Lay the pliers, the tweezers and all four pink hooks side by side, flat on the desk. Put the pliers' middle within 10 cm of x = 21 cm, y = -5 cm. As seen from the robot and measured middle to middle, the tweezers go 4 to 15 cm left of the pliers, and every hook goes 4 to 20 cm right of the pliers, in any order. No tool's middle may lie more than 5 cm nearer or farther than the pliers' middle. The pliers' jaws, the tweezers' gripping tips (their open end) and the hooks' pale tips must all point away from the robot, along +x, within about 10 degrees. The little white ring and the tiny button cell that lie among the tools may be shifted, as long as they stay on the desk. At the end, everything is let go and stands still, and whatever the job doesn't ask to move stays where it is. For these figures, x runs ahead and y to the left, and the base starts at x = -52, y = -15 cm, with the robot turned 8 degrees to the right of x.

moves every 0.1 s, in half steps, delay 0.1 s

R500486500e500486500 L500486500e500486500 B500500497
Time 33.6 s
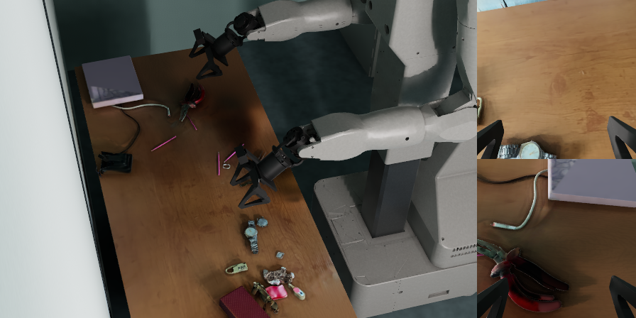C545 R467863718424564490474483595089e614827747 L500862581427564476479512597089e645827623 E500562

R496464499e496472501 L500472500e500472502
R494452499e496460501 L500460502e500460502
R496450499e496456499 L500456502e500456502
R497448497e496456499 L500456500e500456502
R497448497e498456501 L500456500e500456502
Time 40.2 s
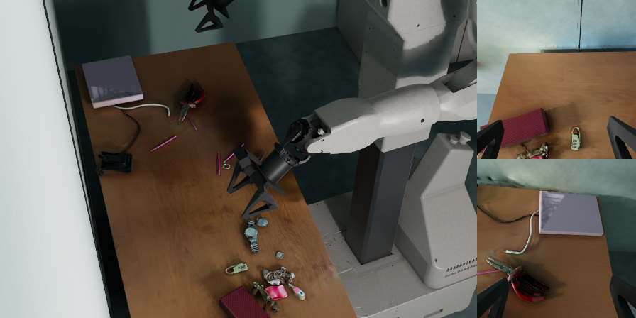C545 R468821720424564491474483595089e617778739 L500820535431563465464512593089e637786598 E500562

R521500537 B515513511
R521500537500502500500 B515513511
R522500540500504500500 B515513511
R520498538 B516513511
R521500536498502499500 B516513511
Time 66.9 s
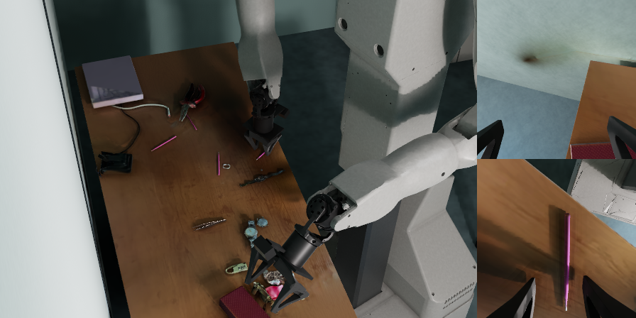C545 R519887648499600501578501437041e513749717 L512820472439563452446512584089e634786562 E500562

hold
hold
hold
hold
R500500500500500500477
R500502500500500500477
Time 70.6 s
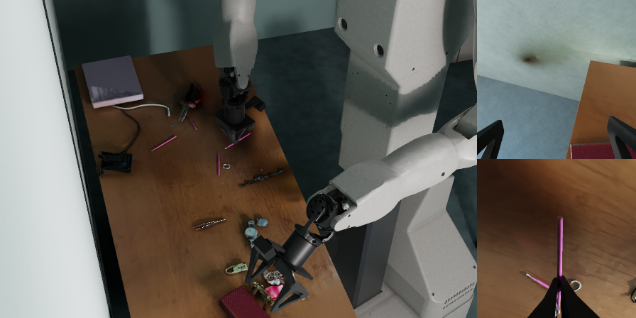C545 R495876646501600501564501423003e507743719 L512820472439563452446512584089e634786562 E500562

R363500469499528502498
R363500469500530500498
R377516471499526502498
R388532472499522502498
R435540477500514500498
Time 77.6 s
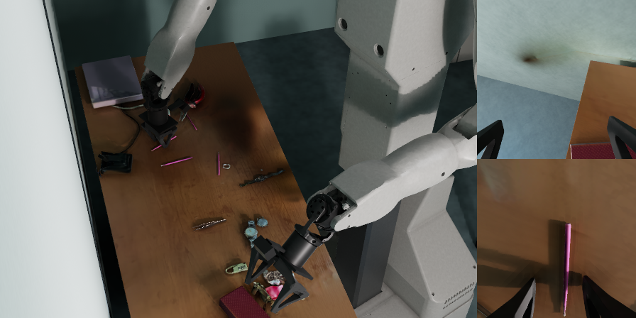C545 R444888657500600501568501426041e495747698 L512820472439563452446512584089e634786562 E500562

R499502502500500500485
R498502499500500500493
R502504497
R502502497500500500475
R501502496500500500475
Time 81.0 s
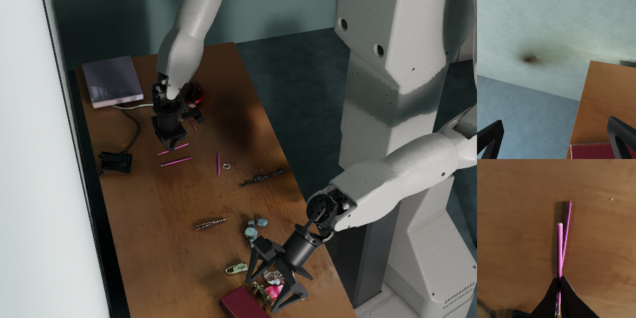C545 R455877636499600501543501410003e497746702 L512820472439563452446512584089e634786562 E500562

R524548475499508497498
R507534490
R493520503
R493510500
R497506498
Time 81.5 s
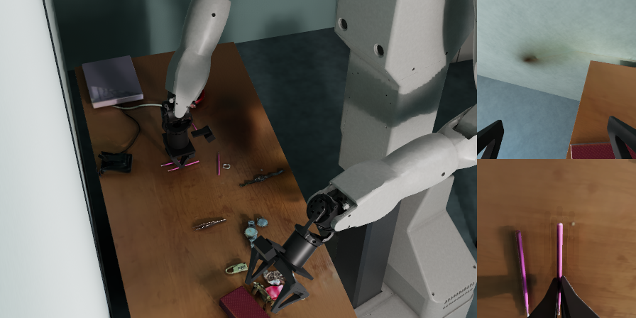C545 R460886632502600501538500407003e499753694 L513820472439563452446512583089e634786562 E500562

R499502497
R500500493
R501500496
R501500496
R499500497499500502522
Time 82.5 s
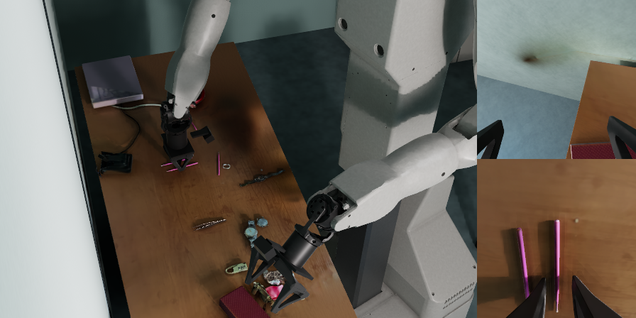C545 R460887631501600501537500407023e499753694 L513820472439563452446512583089e634786562 E500562

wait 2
R497486505
R492474512
R495442511
R491414520502500501500
R493398546499490502500
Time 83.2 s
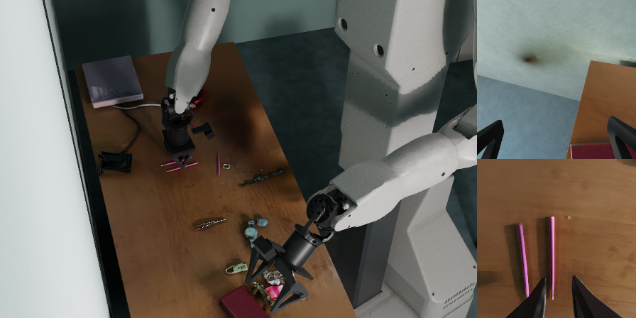C545 R460880631501600501538500408023e498749699 L513820472439563452446512583089e634786562 E500562

R495396570501482503500
R500398605502472501540
R502398630502464501540e499382611
R510426648503458499540e507386602
R513448660504454501534e514394592
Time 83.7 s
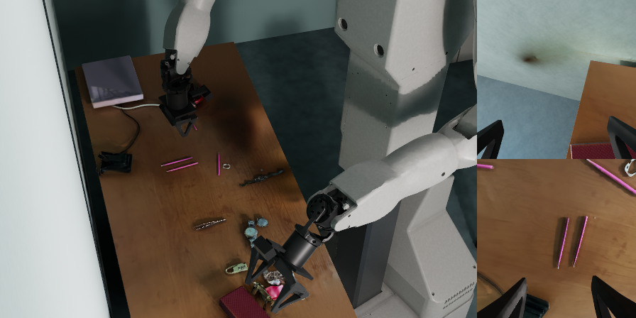C545 R460860646500600499554499416062e496732717 L513820472439563452446512583089e634786562 E500562

R513470667504454501522e519404581
R513482664504456501508e521418568
R509490649503464502500
R508494632502466501500
R510496626502464501500
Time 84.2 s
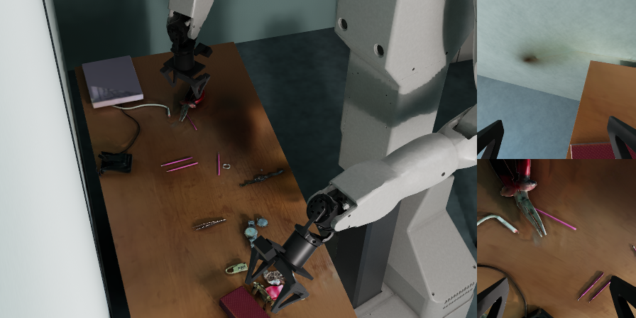C545 R464855681500600500582500442089e500713733 L513820472439563452446512584089e634786562 E500562

R513496626502464501500
R512502616503470499500
R507508609504474501500
R503528570502484501500
R505544535500494500500
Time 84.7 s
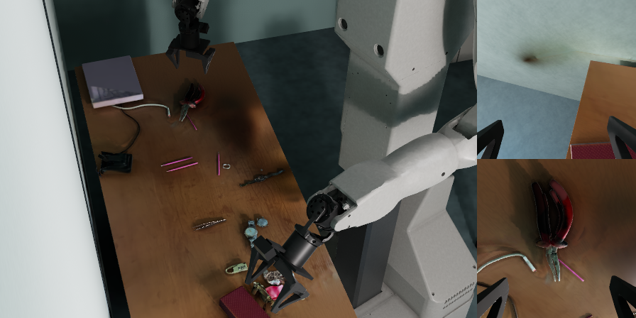C545 R466856705500600500594500467089e504705739 L513820472439563452446512584089e634786562 E500562

R507540505
R510528490
R506512492
R501504503
R502500504
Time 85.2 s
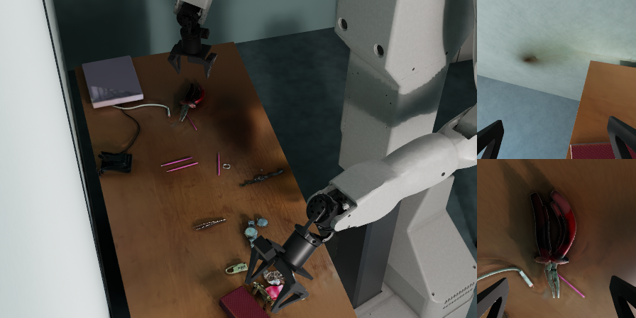C545 R467863708500600500595500470089e503710737 L512820472439563452446512584089e634786562 E500562

R501498506
R499498504
R499498504
hold
R501516503
R499532504
R498552506
R504566491
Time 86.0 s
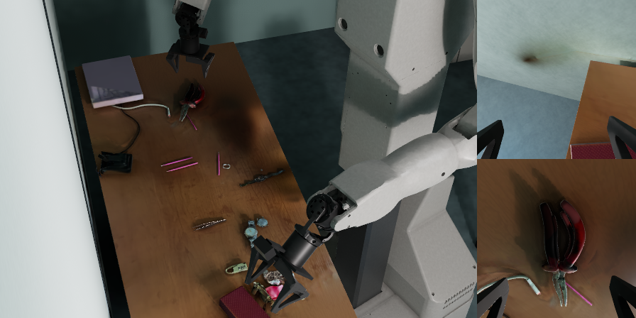C545 R465865711499600501595501469089e503712737 L512820472439563452446512584089e634786562 E500562

R506572487
R504570491500498500500
R502558497
R505550496
R505536493
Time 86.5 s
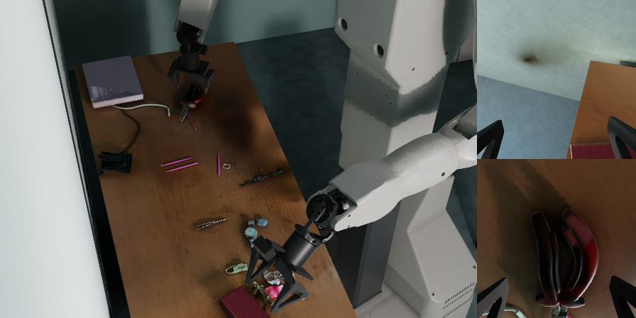C545 R465882711499600501595501470089e503726729 L512820472439563452446512584089e634786562 E500562

R503524495
R503514495
R501508498
R504504498
R504502498
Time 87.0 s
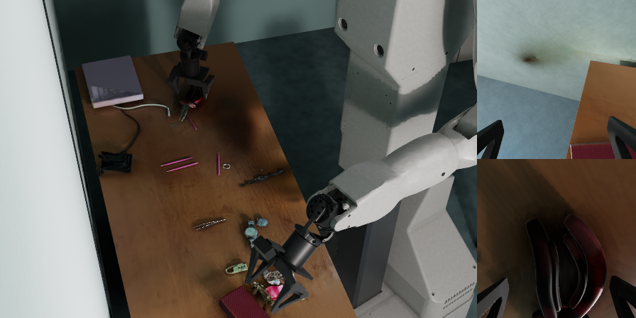C545 R465886711499600501595502470089e503731726 L512820472439563452446512584089e634786562 E500562

R505502496499500497460
R502502497499500497460
R501500496500500500460
R497498498499500502460
R497498498499500502460
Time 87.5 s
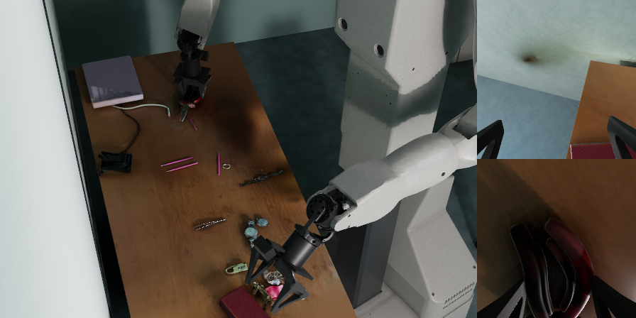C545 R466886711501600501595500470057e503731726 L512820472439563452446512584089e634786562 E500562

R498498499500500500460
R498490499
R498484499
R500458500
R501434506
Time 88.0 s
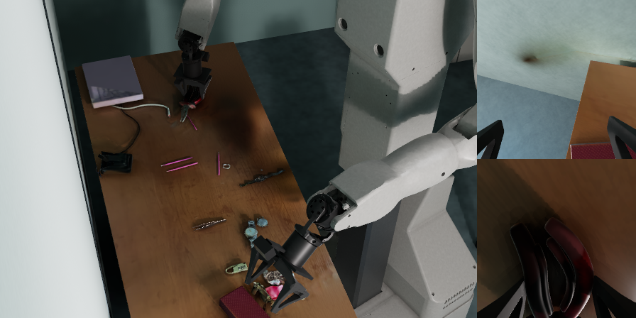C545 R466886710500600501596500470057e503731726 L512820472439563452446512584089e634786562 E500562

R491414513
R484408520
R484428513
R488450506
R495474504
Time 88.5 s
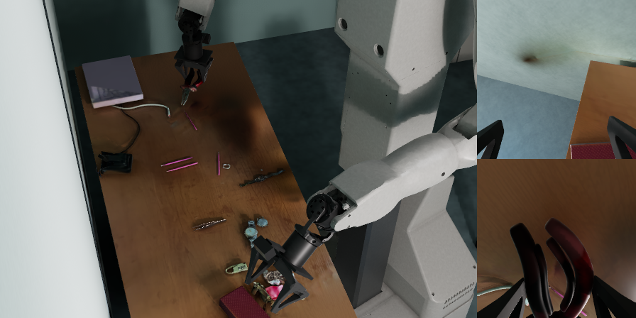C545 R468870711501600501595499470057e503716735 L512820472439563452446512584089e634786562 E500562

R499488497
R498494499
R497496498
R497496498
R497496498
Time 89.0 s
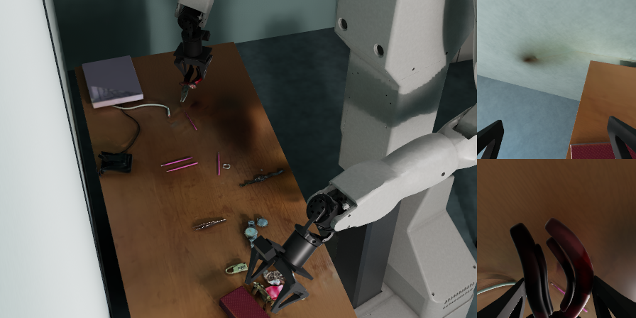C545 R468868712500600501595500470057e503713736 L512820472439563452446512584089e634786562 E500562

hold
hold
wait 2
R501498491
R503498482500504500490
R507498444500514500490
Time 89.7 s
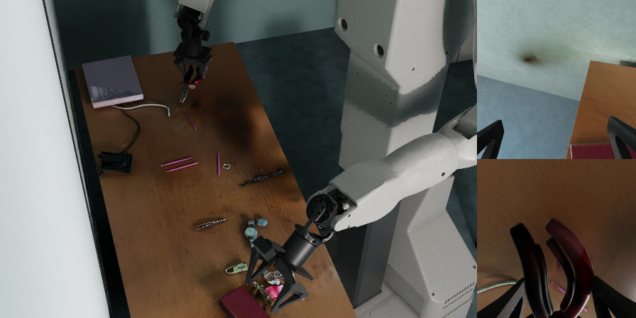C545 R467867711501600501595500470057e503713736 L512820472439563452446512584089e634786562 E500562

R510500412499520502490
R518502372496526499490
R524502349496530499490
R526502346497530498490
R527502348497528498490
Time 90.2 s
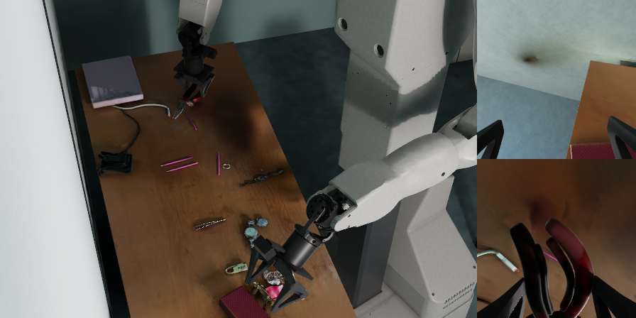C545 R469867690499600503588502452057e502718732 L512820472439563452446512584089e634786562 E500562

R527502356498530499490
R528502354498530499490
R529504352497530498490
R533506353497530498490
R535504351497530498490
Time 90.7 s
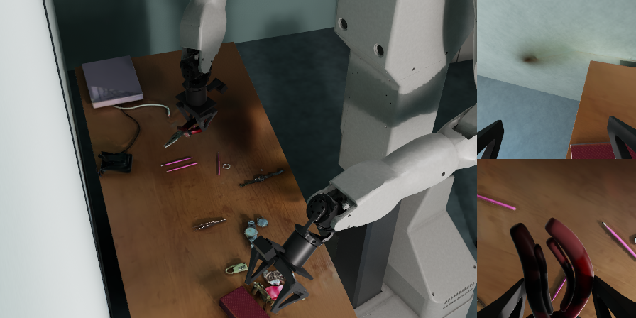C545 R472867651498600502568503427057e499733719 L512820472439563452446512584089e634786562 E500562

R535504351498530496490
R536524350497530498490
R531540361497528498490
R525536408499520497490e522564430
R522542415499518497490e527562429
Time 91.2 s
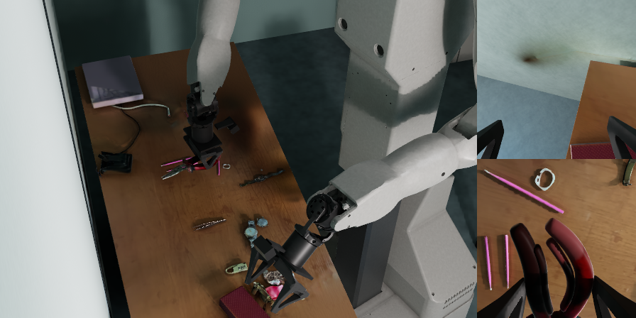C545 R478871618500600501548501412057e501750702 L512820472439563452446512584089e634786562 E500562

R517534444498512499490
R519546448501514498490
R517534461501512498490
R509538472502508501490
R512542472498504499490
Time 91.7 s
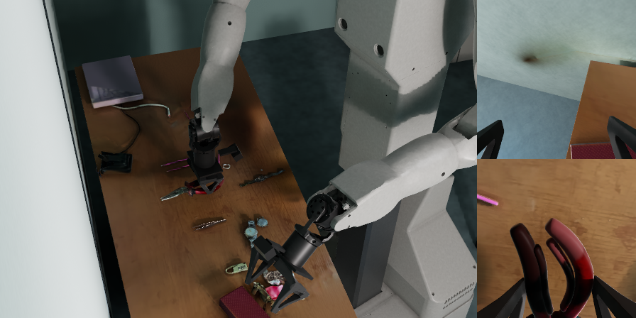C545 R479879606499600502538502408057e505760689 L512820472439563452446512584089e634786562 E500562

R509538487
R507526497
R508514498
R504510501
R502506504
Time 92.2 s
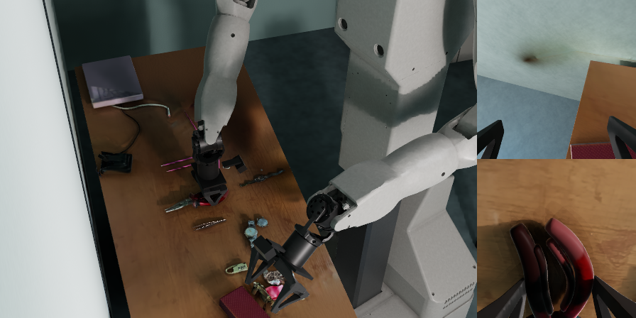C545 R482886601501600500536500407057e508764683 L512820472439563452446512584089e634786562 E500562

R502502504
R503502502
R502502504
R502502504
hold
R502500501500500500535
R502498501500500500535
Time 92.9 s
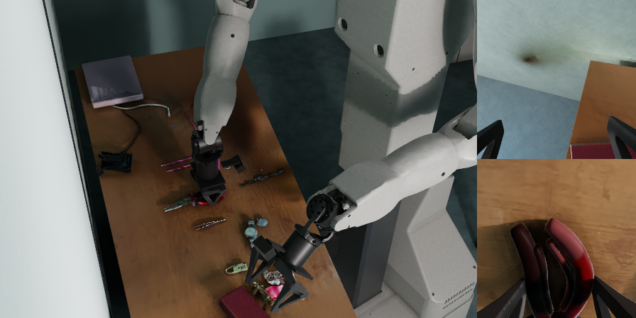C545 R481886602501600501536501407058e508764683 L512820472439563452446512584089e634786562 E500562

R500498500500500500530
R500500500500500500510
hold
hold
R497488505
R493478510
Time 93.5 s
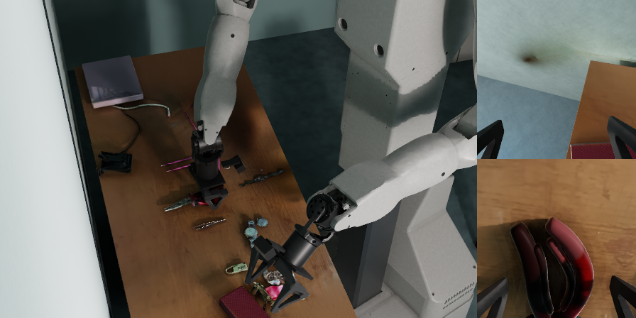C545 R481886602501600501536501407089e508764683 L512820472439563452446512584089e634786562 E500562

R497448508500502500500
R493424514502506501500
R496416527500528500500
R502420543500548500500
R518452569501570498460
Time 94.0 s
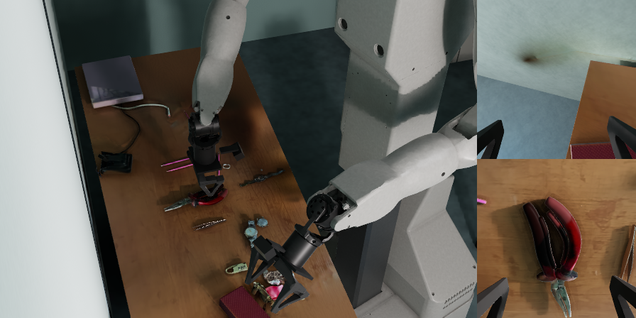C545 R479870602499600499523500403089e506760692 L512820472439563452446512584089e634786562 E500562

R524480585501584498460
R534504592502590497468
R537512591503592495488
R535512580503584495500
R525506551502552497500
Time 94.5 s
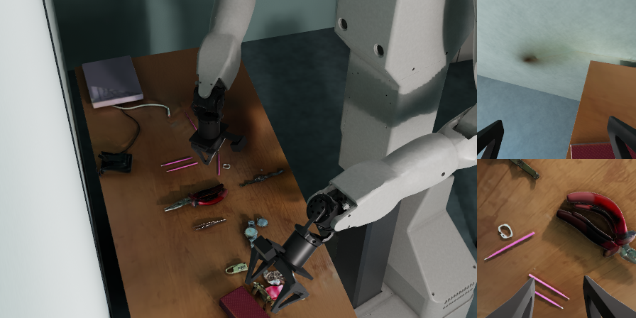C545 R483865620499600500447500415042e514757708 L512820472439563452446512584089e634786562 E500562

R522504549501550498500
R512500532498542499500
R515502549500558500500
R525506569501580498500
R534516577502588497500e598518538
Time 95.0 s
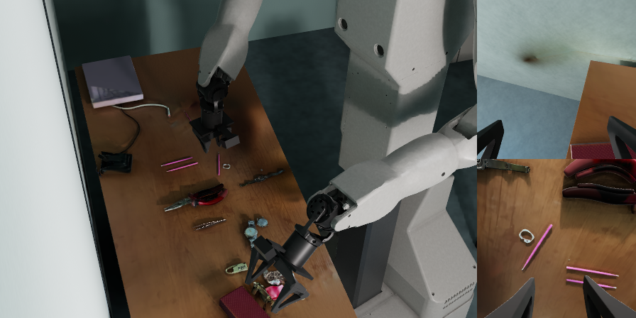C545 R484864628499600499417499444042e522757715 L513820472439563452446512583089e634786562 E500562

R538524575501586496500e613528527
R540544552499566494500e601538505
R540560537500546493500e585540486
R540556520502520494500
R529536503501504496500
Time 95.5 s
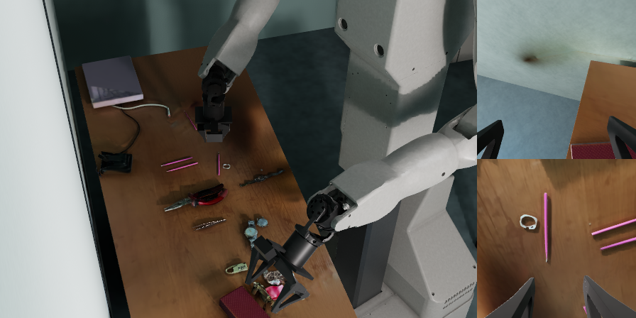C545 R486871642499600501400499496042e540763719 L513820472439563452446512583089e634786562 E500562

R507510493
R492500497
R491498499
R494498498
R496498499
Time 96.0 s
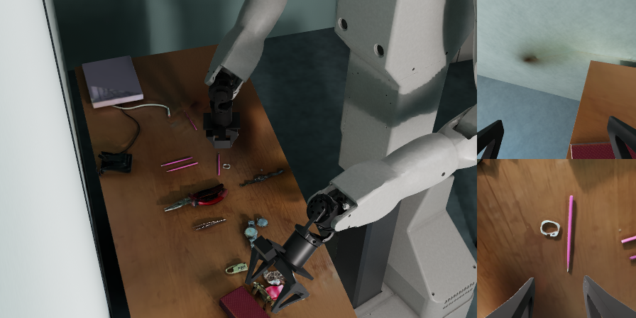C545 R491875641501600501400501497042e543765717 L513820472439563452446512583089e634786562 E500562

R496498499
hold
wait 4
R497512501
R494524501
R492536504
